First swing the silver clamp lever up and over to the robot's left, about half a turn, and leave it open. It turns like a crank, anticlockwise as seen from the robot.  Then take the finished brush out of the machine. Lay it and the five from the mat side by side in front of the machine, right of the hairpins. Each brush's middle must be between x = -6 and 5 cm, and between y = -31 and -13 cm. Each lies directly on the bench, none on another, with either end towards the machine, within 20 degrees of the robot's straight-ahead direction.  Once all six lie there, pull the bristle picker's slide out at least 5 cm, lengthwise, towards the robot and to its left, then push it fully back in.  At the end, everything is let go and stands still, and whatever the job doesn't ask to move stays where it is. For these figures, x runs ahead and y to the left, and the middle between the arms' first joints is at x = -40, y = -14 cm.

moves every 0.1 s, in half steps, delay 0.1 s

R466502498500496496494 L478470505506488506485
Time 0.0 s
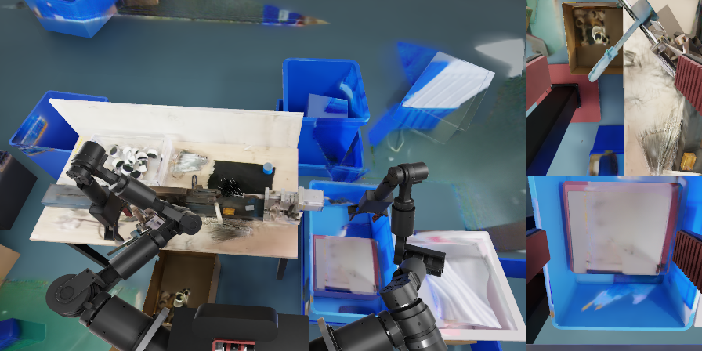C558 R608793378499600502600501495087e630761330 L380766355498600498510502600088e433733355

R431506488500492494495 L462440510514476507485
R399508485499488490490 L447418525521470511475e490414533
R381508484499486488494e444488531 L436404540523468515486e496404528
R373508483501482488490e442482531 L439406559523478515484
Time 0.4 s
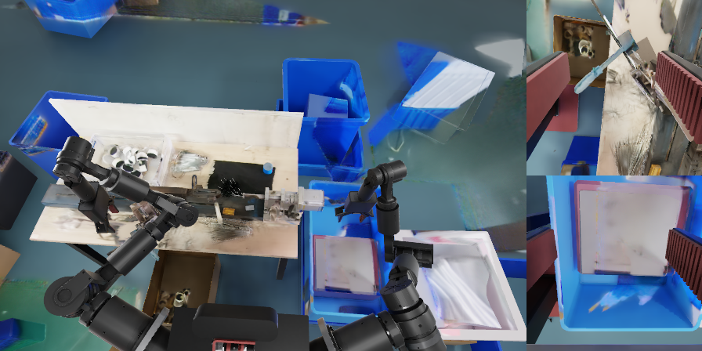C558 R592793377504600503600496499078e621761334 L370753359489599508492491599061e430723359

R375508485503480488495 L444412571521488513493
R373506487509478489493 L453426589515502513495
R373506487513476489500 L461438602513510511500e502450504
R371506487517474489494e427482518 L486456615508520504500e508452500
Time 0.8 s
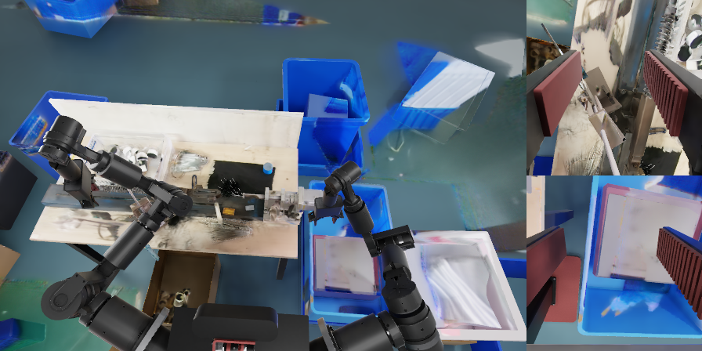C558 R566794376512599510599487511067e606758340 L358736375477595520487477596049e428710363

R369506487520470491500e433476516 L511466622508528500500
R375506487526464491500 L536486618504536492500
R373504489530462490500 L556502615501540486500
R373506489534460492500 L570514606499540484500
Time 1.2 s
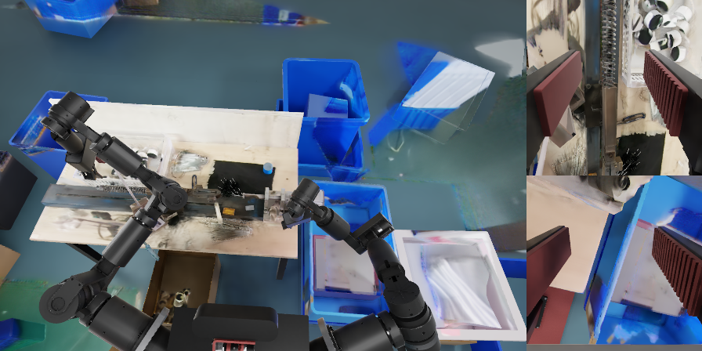C558 R536795375514593533592476531063e589755342 L362731403486595529510472596049e428702363

R373506491538458494500 L578520600497540484500
R373506491542458496500 L589526587493544488500e484500509
R373506489542458500500e458488494 L600528579492548492500e484512509
R373510487542460504500e470492494 L607534556486550503500
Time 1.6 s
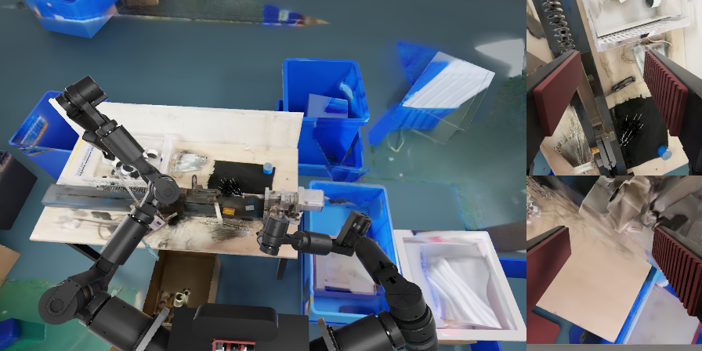C558 R509795374501578562580462546063e579754340 L380736424502596527538474589049e428700363

R375512489542462508500 L614536540485552511500
R375514489543462514500 L619538522485552517500
R375516487543464518500 L623538509485552523500e531540482
R377518489543466518500 L624540501485550527500e527540483
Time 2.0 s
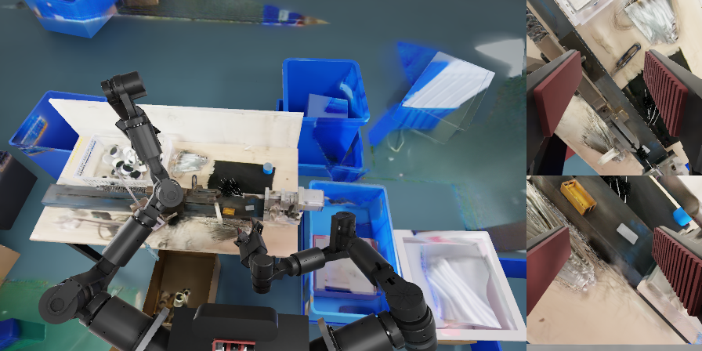C558 R485796374478556580573455552063e574754338 L401742430500598517566487574049e431703361

R381520488541466518500 L620542498484550529500
R411526515527478511500 L622540497484552529500
R440530539514488503500 L624536497484552529500
R461526550506496502500 L602530496487542523500
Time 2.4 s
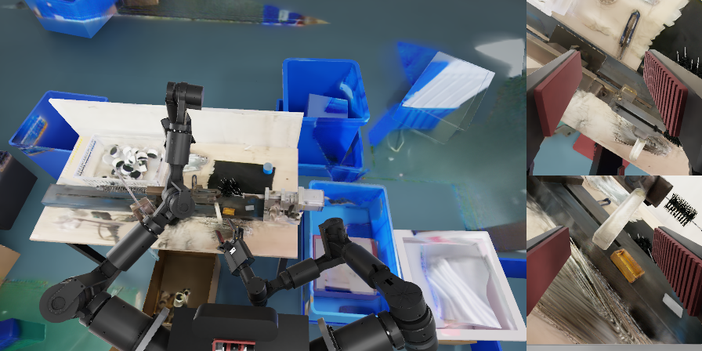C558 R463799376457533584567450554063e572757335 L426752430484598508589511544049e437708358

R473524548 L580522498489534519500
R490516529 L544510498494518508500e488480507
R500508506 L512498497498506502500
R502506496 L496494498
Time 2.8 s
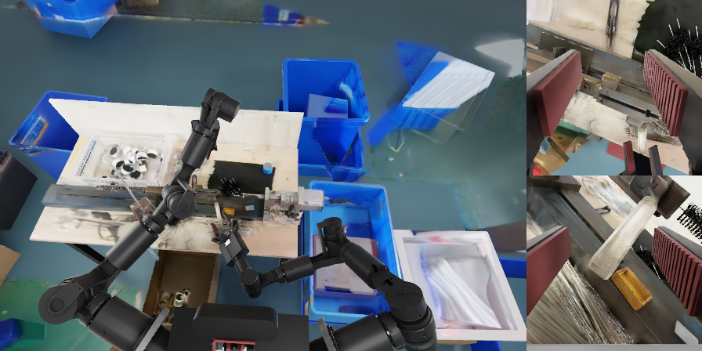C558 R458802384456530584567449554063e570756335 L441756430475597507594522525049e438704357

R502506496 L500496498
R504506498 L502496498
R502504498 L502496498
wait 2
R508494500507494482486
R516486501516486463486
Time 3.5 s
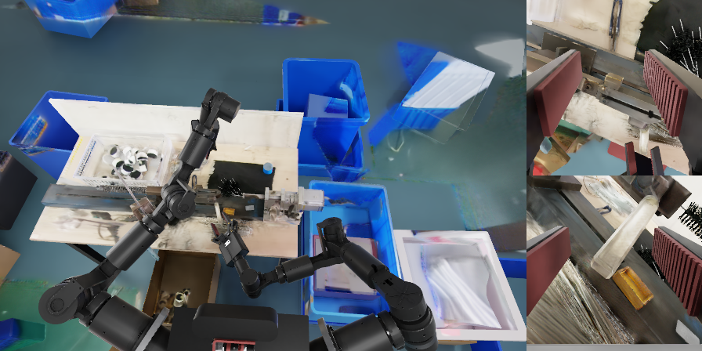C558 R458803383456531584565446554060e570755335 L440756430475596507594523525049e438704357

R520476503523480451485
R522468503527476440500
R520462503525474437500
R516458505527474436500
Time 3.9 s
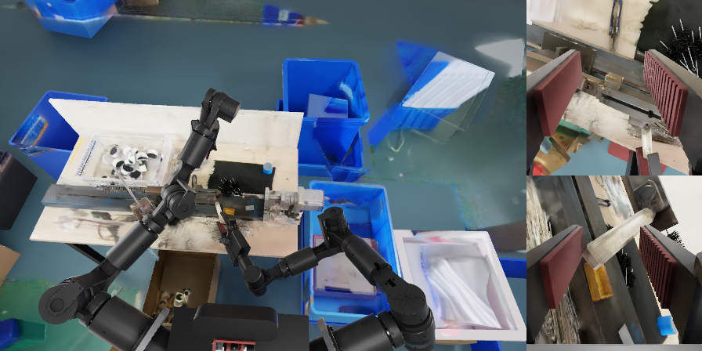C558 R462798383456536582521415549043e570743343 L440756430475596507594523525049e438704357

R510454507527474440500e496428532
R504450508525472441500e496424528
R496450508525472441500
R488448509525470441500
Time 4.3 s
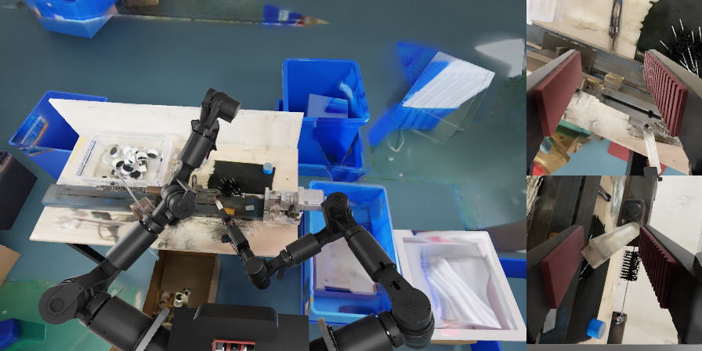C558 R464790383456540580476409533043e569728349 L440756430475596507594523525049e438704357

R478448509525468441500
R472450509525468441500
R464456508525466443500
R458460508525466443500e471430490
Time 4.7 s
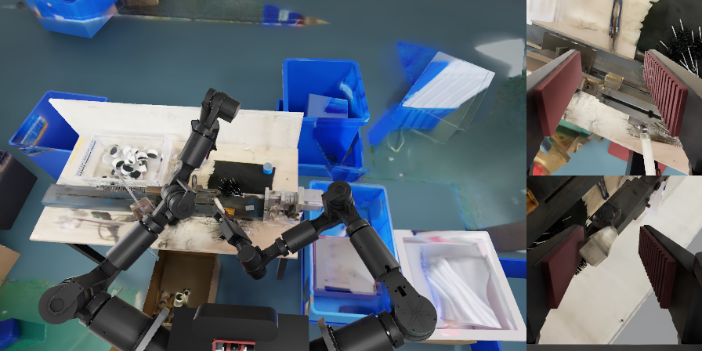C558 R460780385457545578431427504043e564709351 L440756430475596507594523525049e438704357

R454468506527466442500e465446484
R452480505527466446500
R454490502531466446500
R456494502533466446500
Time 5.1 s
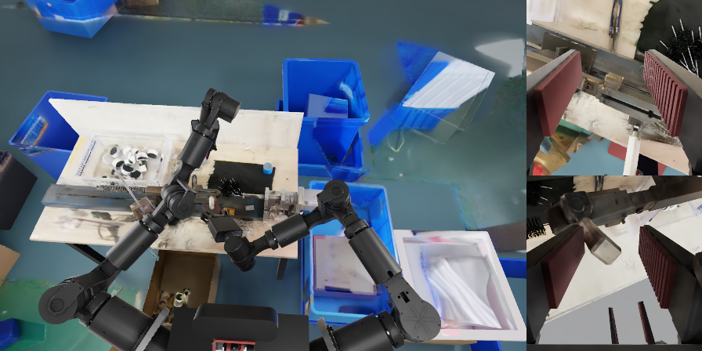C558 R450775386457548577411467471043e557697348 L440756430475596507594523525049e438704357

R458502500531464446500
R462506500531464446500e467492476
R466510500533466446500e469502478
R468514500531466448500
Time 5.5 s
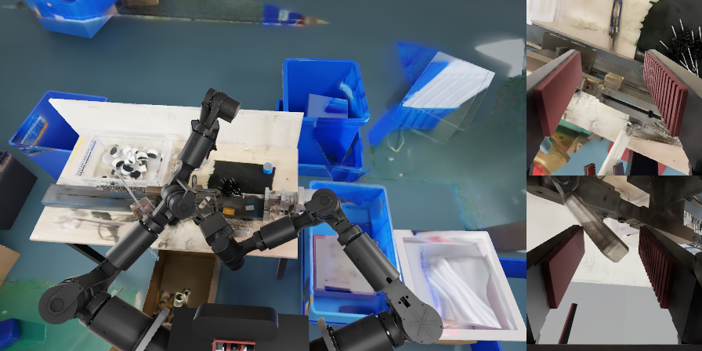C558 R442776387456547577419516444043e548692342 L440756430475596507594523525049e438704357

R470520498531466446500
R474520499531466446500
R480518497526472457500e483518489
R486514499520478467500e494528498
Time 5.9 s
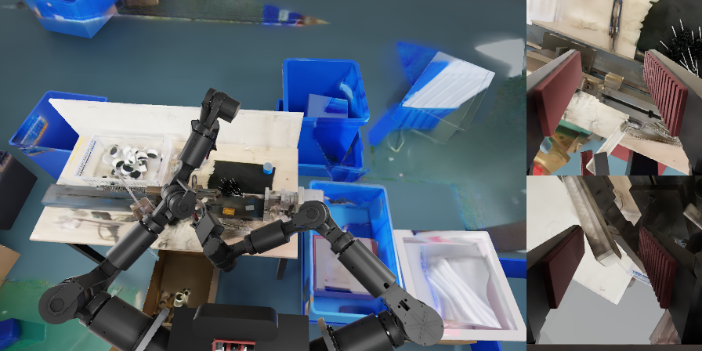C558 R436780386455546576454562436043e542692336 L440756430475596507594523525049e438704357

R494512498509490483500
R498504500
hold
hold
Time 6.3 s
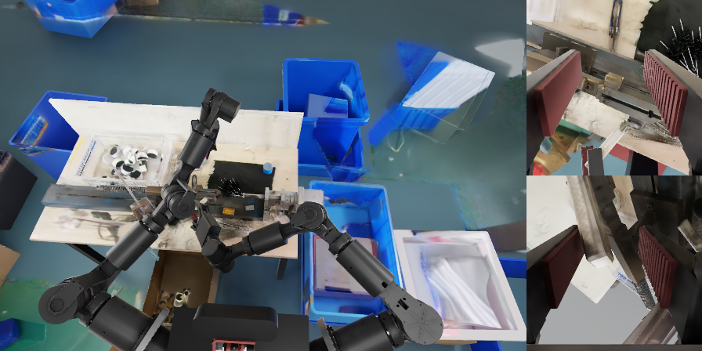C558 R435781387455546577462568437043e541694336 L440756430475596507594523525049e438704357

hold
R515484475
R529470450
R561480479501500486500
R587496511504500470500e540484530
R599512545506502464500e544498534
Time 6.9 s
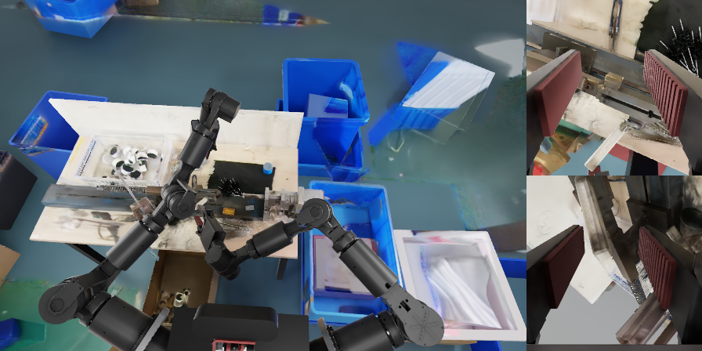C558 R444778381458549577468571437043e544689338 L440756430475596507594523525049e438704357

R602524563504504464500
R590530569504504466505
R580534572504504468505
R542538568501502482500e515528515
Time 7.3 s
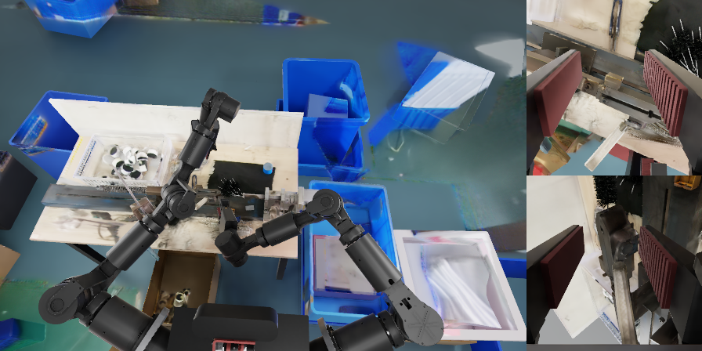C558 R463783394474555579488580441044e551689343 L440756430475596507594523525049e438704357

R509542564500502494500e509540514
R497540556
R491536553
R494522530
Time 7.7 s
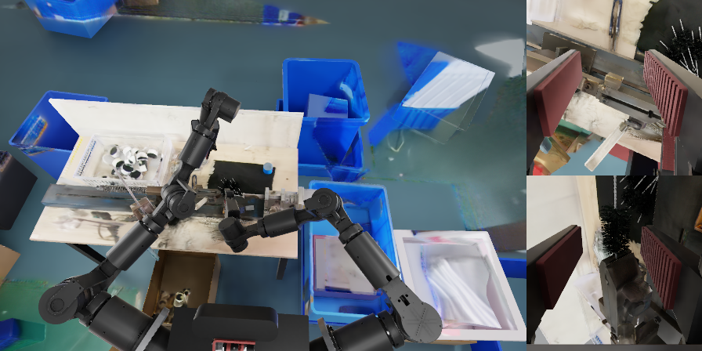C558 R466791407478556580492581441046e552695345 L440756430475596507594523525049e438704357

R498508508
R500502500
R500500498
hold
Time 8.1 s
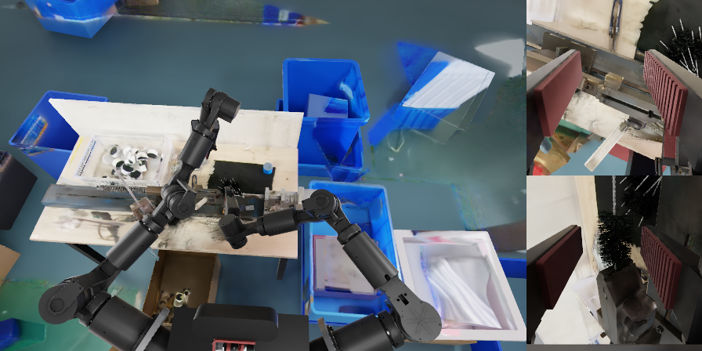C558 R466793409478556580492581441046e552697345 L440756430475596507594523525049e438704357

R500500500500500500478
R500502500500500500478
R500502500500500500475
R500500500500500500493
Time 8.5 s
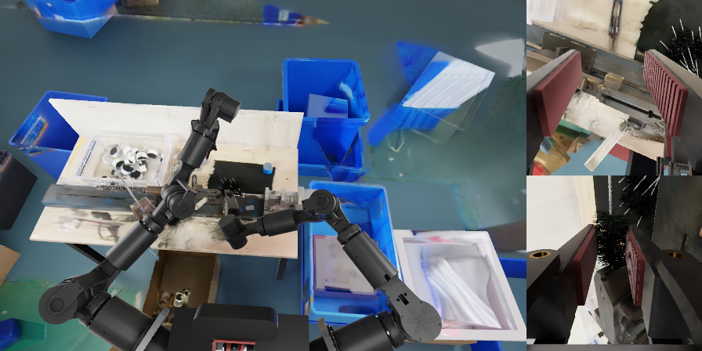C558 R466794409478556580492580441020e552697345 L440756430475596507594523525049e438704357

R500500500500500500495
R500500500500500500495
R500500500500500500495
R500502500500500500505
hold
R500494500501500510500
R502486500501500520500
R502486502501502524500
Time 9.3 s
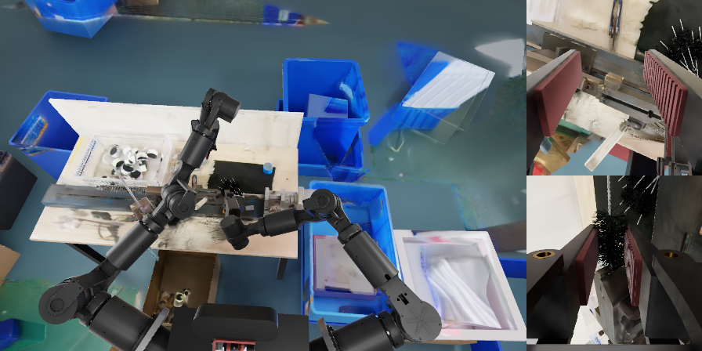C558 R466794409476555580490580441019e553697346 L440756430475596507594523525049e438704357

R502484500501502524500
R502486494501498520500
R499486488501498518500
R504490466497506510500
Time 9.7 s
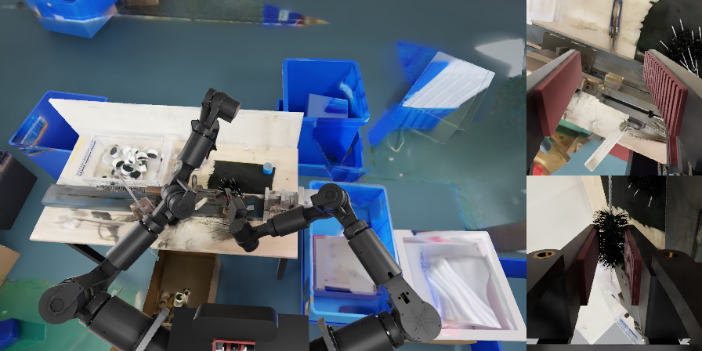C558 R466789408467549581474577442019e558696348 L440756430475596507594523525049e438704357

R509494441492512502500
R530506420478530507500e481518491
R551516413469548512500e482530493
R561522413463556514500
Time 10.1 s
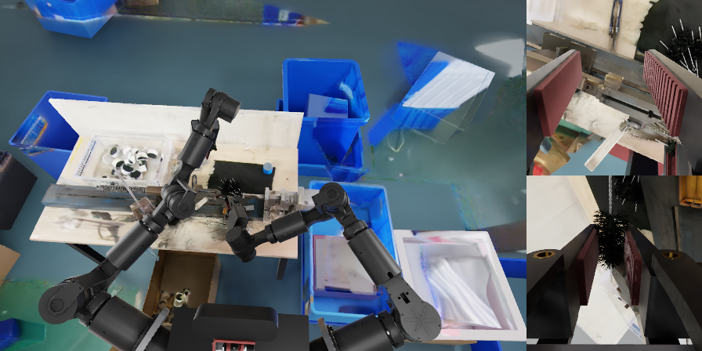C558 R471789396477556580458569441019e557697348 L440756430475596507594523525049e438704357

R567526414463556514500
R576532422463554518500
R586536431465554520500
R599542447467554522500
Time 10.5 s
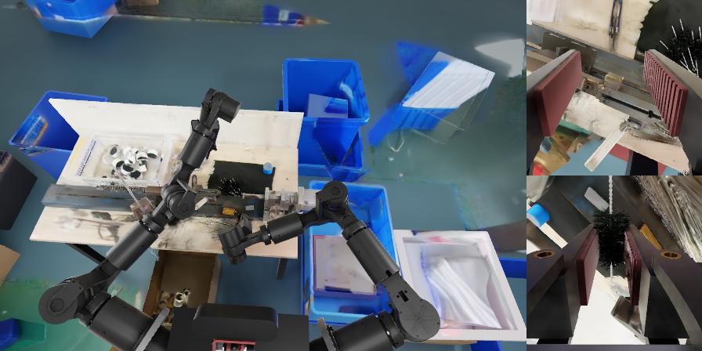C558 R486795379499575567426545450018e558702349 L440756430475596507594523525049e438704357

R608548456469552524500e594550539
R612550468473548525500e616554538
R617552476475546525500
R619554480475546523500
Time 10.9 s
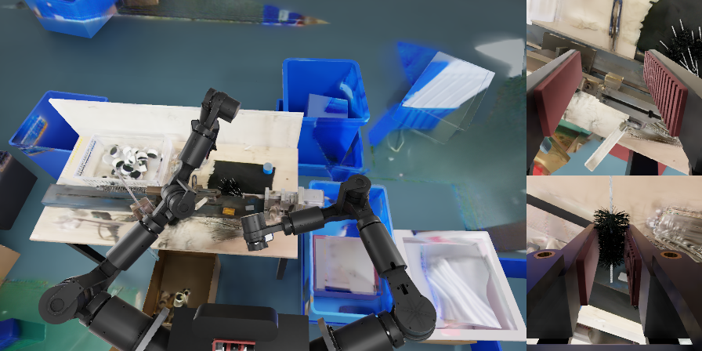C558 R511806370506589546403517480018e581712355 L440756430475596507594523525049e438704357

R619554480477546523500
R593564487483532517500
R574574494487520511500
R546572498492512506500
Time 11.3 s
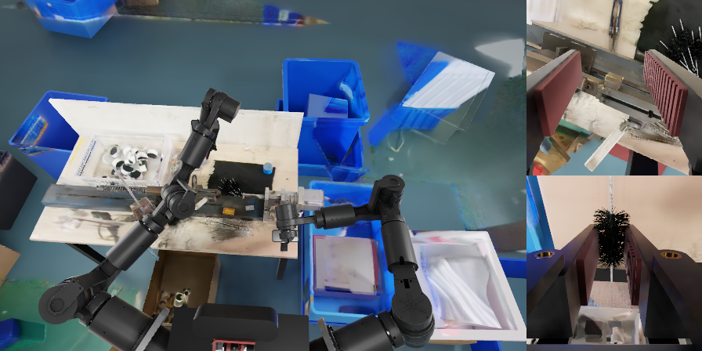C558 R528817368503594533400502502018e602717357 L440756430475596507594523525049e438704357

R526566501e527542489
R512540499
R506514498
hold
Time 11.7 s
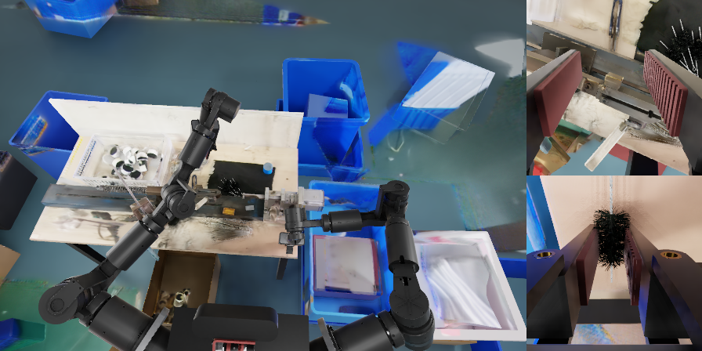C558 R534827368503595531400501507018e609723355 L440756430475596507594523525049e438704357

hold
hold
R500500498500500500515
R500500500500500500515
R500500500500500500511
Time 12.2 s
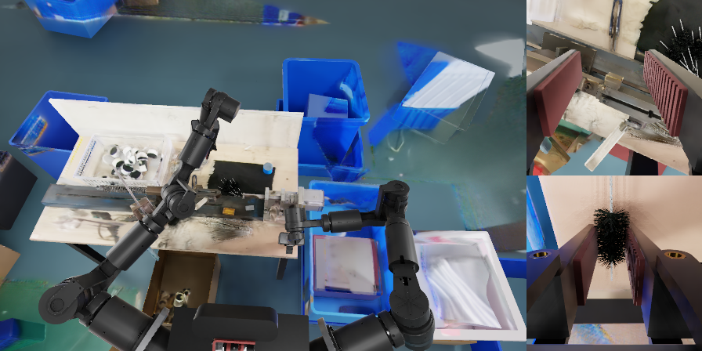C558 R534827368502595531400501506030e609723355 L440756430475596507594523525049e438704357

hold
hold
hold
hold
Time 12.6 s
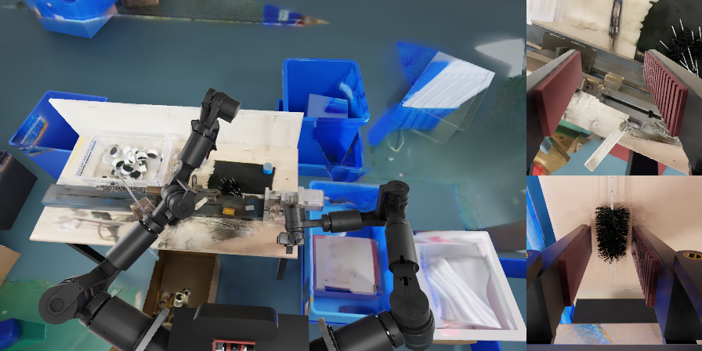C558 R534827368502595531400501506032e610722355 L440756430475596507594523525049e438704357

R504470496
R506440492
R526424493496500500500
R548420495494500500500
R580434504490500501500
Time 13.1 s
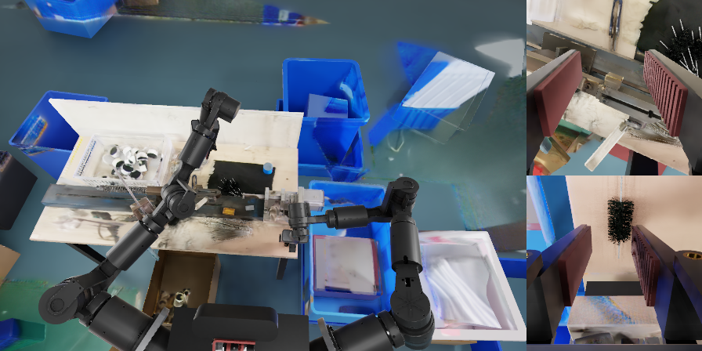C558 R537816365502596529400500506032e615716355 L440756430475596507594523525049e438704357

R602448506484500501500
R613454510482504501500
R615456510482506501500
R597464511488506501500
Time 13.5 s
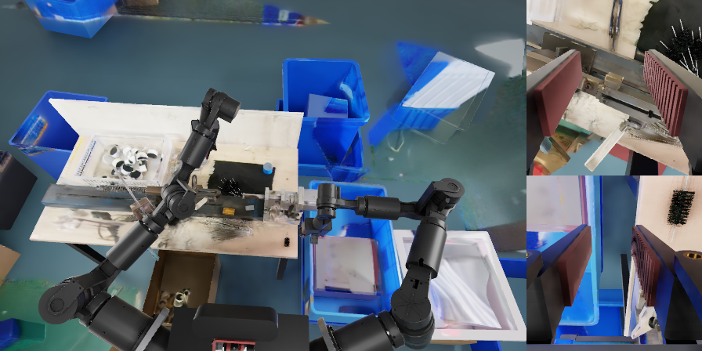C558 R557805366502598518400501504032e635704349 L440756430475596507594523525049e438704357

R577472508490504501500
R540486504494502500500
R512496503
hold
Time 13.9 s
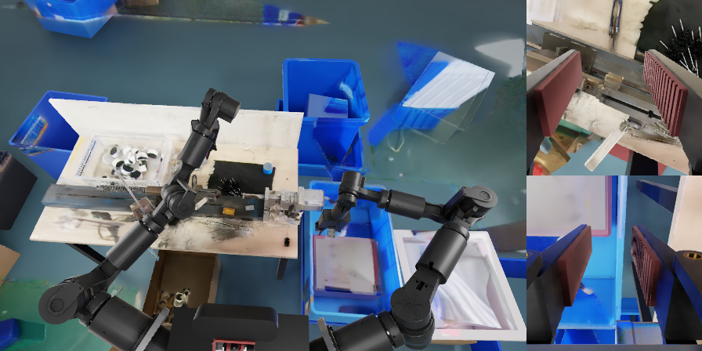C558 R570800367502599512400501505032e647697342 L440756430475596507594523525049e438704357

hold
L502502504500502498500e498500502
L513506517504506498500e494498502
L528512535508508498500e492494504
L543520548510512495500e488488509
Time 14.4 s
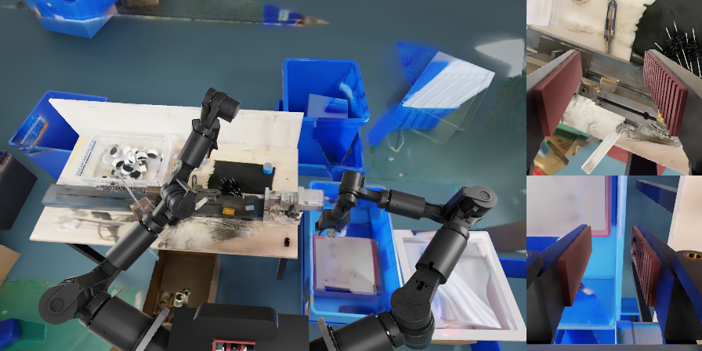C558 R570800367502599511400501505032e647697342 L442757432476597509595521523049e437703358

L557530555510516493500e484486509
L565540555512516491500e481484511
L573552548509514487500e479488511
L566566540505510486500e475480513
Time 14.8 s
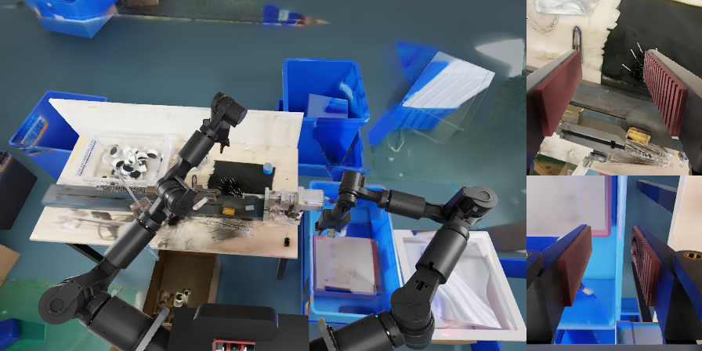C558 R570800367502599511400501505032e647697342 L455764444484597519598513515049e433700360

L564580527501508482500e475480513
L557590513499502480500e475484511
L536596504495494480500e471482514
L520602493491486480500e463484518
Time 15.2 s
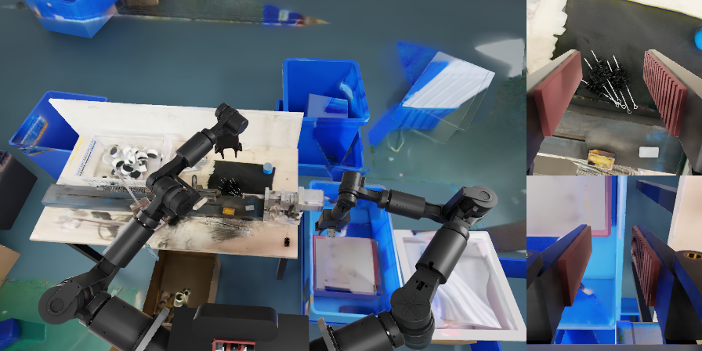C558 R570800367502599511400501505032e647697342 L469782448498598520599499512049e429696361

L511598487491480476500e467480514
L493596488491474476500e472470508
L471586488491468480500e476478505
L458576494493466482500e478482505
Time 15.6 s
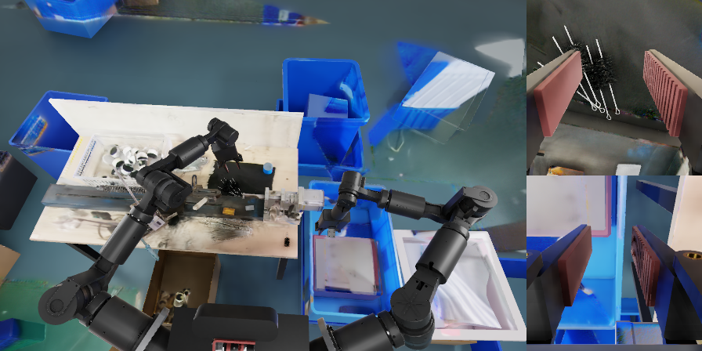C558 R570800367502599511400501505032e647697342 L470803446512598514595484529049e423693364

L452564497493466486500e480484505
L448552501495466488500e482488505
L452542501497470490500e486488503
L462528504500478494500e490490501
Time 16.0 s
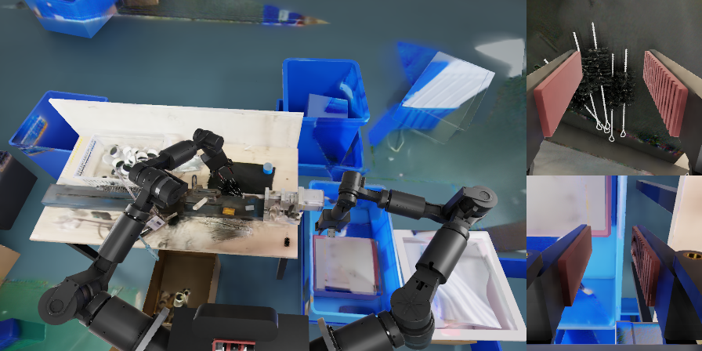C558 R570800367502599511400501505032e647697342 L461815445519597514582476552049e419690365

L476514503500488498500e494496500
L490504501e498498500
hold
hold
